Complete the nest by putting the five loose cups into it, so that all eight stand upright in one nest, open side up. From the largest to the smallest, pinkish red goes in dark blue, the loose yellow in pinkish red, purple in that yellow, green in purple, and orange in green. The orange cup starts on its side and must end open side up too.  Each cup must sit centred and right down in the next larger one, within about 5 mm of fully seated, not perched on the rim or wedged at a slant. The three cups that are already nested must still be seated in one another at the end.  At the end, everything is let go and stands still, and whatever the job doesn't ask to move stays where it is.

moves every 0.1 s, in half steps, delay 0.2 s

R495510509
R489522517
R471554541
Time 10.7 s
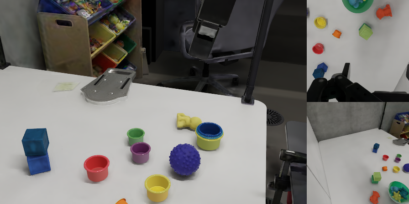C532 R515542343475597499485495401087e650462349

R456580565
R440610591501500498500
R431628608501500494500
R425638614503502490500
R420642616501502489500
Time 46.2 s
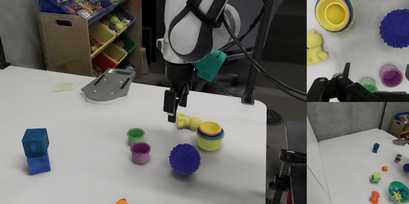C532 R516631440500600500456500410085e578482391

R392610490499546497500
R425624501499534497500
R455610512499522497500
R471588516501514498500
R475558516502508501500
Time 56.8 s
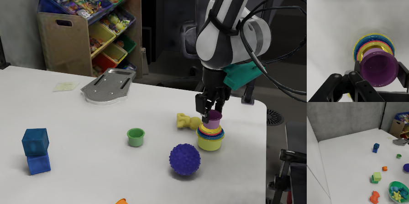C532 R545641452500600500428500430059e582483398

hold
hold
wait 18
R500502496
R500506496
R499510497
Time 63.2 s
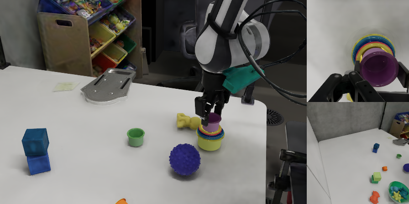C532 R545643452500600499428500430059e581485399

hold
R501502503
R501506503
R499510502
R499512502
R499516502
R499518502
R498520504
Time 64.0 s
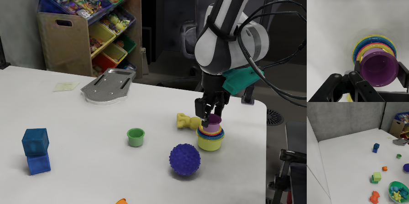C532 R546645452501600499429500430059e580486400

R496522503
R495516504
R494512503
R494506503
R495502502
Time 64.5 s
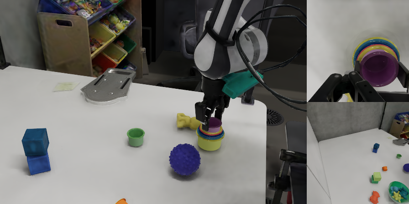C532 R546648452502600499429501430059e579488401

R495500502
R495500502
R496500500
R497502496
hold
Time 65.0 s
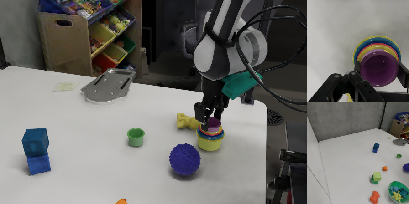C532 R545648453501600500429501430059e579488401

hold
hold
R502498496
hold
hold
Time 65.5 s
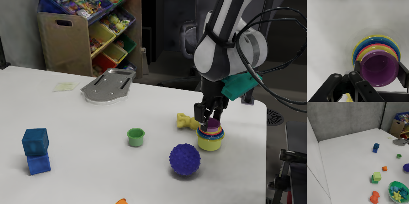C532 R545649452501600500428500430059e579488402

hold
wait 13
R501498503500498500520
R502500501500498500520
R502500501500498500520
R502500501500500500514
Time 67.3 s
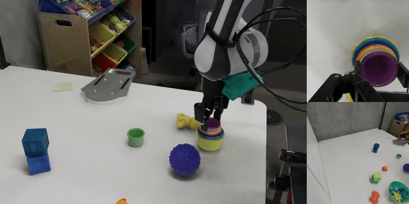C532 R545648452500600500428500430064e579488402

R502500501500500500505
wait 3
R497488501
R493476501
R456464502
R420458501
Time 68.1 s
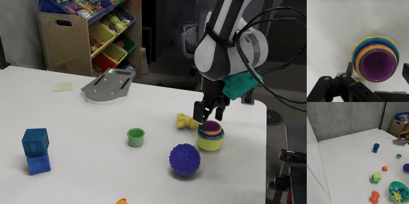C532 R545648452500600500429500430078e579488401

R376470499
R343484505
R327504510
R325524518501502494500
R331544523501504494500
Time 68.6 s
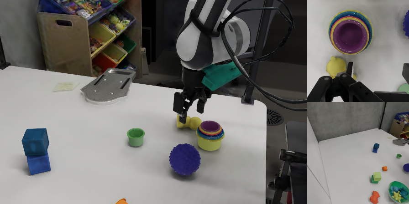C532 R524639450497600499430498429078e575488396

R337556529502504492500
R363568531503504490500
R383572533503502490500
R424572532503502490500
R456570531503502490500
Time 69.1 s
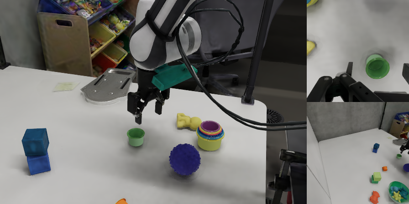C532 R497641450496600498429496429078e565497394

R480556528505502491500
R494540524505502491500
R499528520505502491500
R500522516505502491500
R503520515503502490500
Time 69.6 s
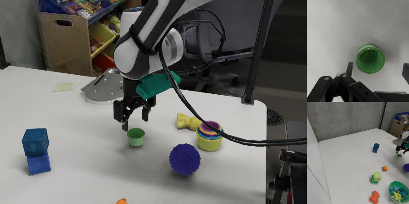C532 R489648452496600498429496429078e560508396

R505522512503502490500
R503522511504502493500
R501518507
R500512504
R499506502
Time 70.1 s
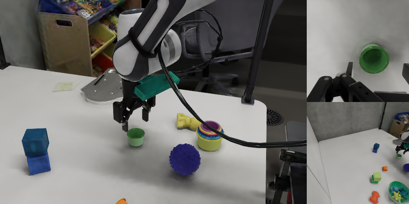C532 R489650454499600499429499430078e559510396

hold
R501498498
R501496498
R504496497
R504496497
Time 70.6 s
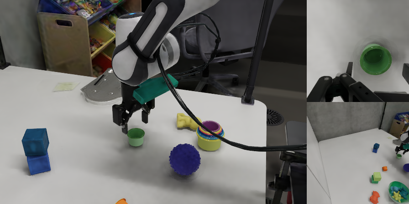C532 R489652454500600500429500430078e558512396

R504496497
R504496497
R504496497
R504496497
R504496497
R504496497
R504496497
R504496497
R504496497
R504496497
R502496496
R501496498
R501496498
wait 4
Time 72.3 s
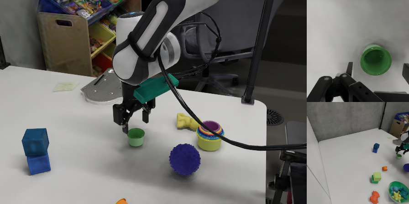C532 R489651454500600500428500430078e559511396

hold
R498510499
R498518499
R498532499
R496546500
R493548501
R489546503
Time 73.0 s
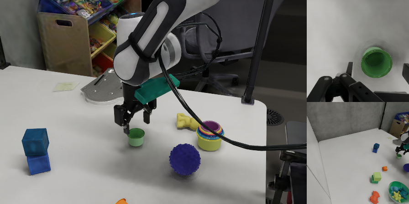C532 R491653453501600500428501430078e559511396

R486536506
R482526508
R479520509
R479518509
R479518509
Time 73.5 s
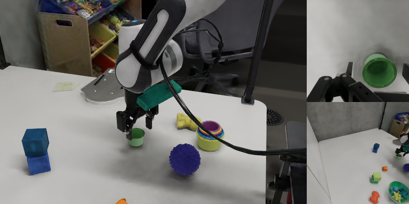C532 R492656452502600500428501430078e558514396

R479518509
R482516508501500503460
R487514507499500502460
R493508505499500502460
R496504503499500502460
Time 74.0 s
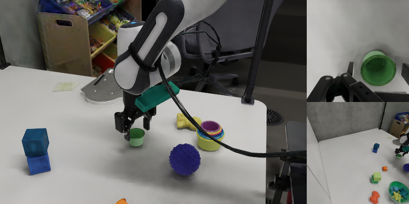C532 R490658453501600500429501430066e557515397

R500498500499500502460
R502498496500500500460
R502498496500500500460
R502498496500500500460
R502498496
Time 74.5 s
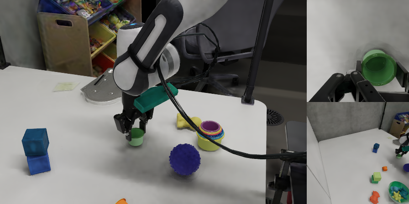C532 R489659454500600500429500430054e557517398

R502498496
R502498496
R502498496
R502498496
R502498496
R502498496
R502498496
R502498496
R504498497
R504498497
R504498497
R504498497
R504498497
R504498497
R504498500
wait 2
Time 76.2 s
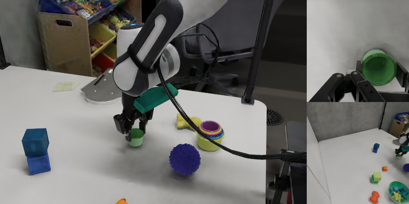C532 R489659453500600500429500430054e557516397

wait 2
R500498504
R501484503
R501468503
R530434500
R558406497
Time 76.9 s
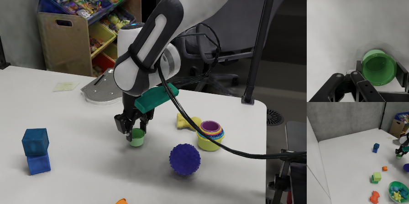C532 R490658454500600500428500430054e558513397

R608398492
R647398488
R677414483
R692426480
R693440478
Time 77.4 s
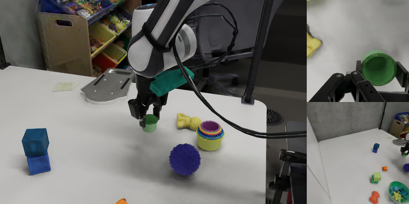C532 R506644455501600501428501430054e566499396

R687446477
R656468479
R628488482
R575506488
R533520493
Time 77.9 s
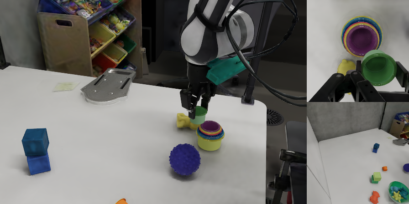C532 R538638453502600500428501431054e579484395

R499516497
R481510501
R476506507
R478504511
R482504513
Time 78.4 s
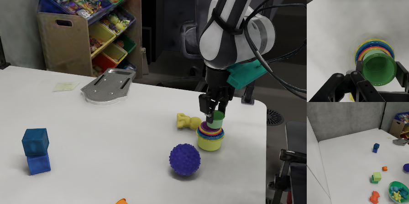C532 R548640450502600500428501430054e583481396

R488504514
R492506511
R494508506
R496508503
R498506499
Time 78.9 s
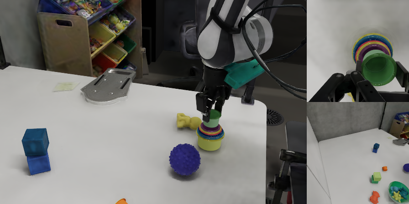C532 R545640452500600500429500430054e583482397

hold
R501502498
hold
hold
hold
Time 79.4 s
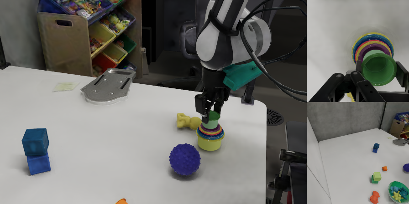C532 R545641452500600500429500430054e582483398

hold
R503502499
R503504499
R503508499
R503512499
R503516499
R500518500
R500520500
R499520502
R499522502
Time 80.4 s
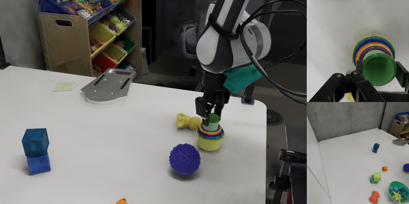C532 R545644452500600500428500430054e581485399

R499522502
R499516502
R499510502
hold
hold
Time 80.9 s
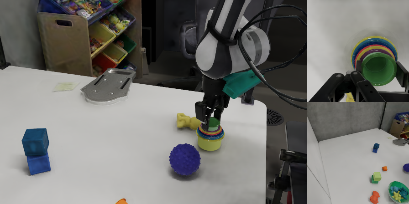C532 R546647452500600500428500430054e580487401

hold
hold
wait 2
R501498498498500499521
R501498498498500499521
R501498498498500499521
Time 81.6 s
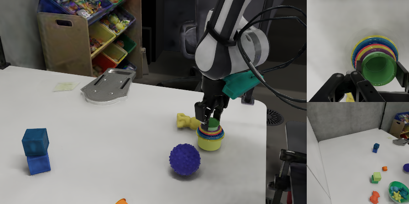C532 R545647452500600500429500430054e580487401

R501498498498500499515
R501498498498500499506
hold
hold
hold
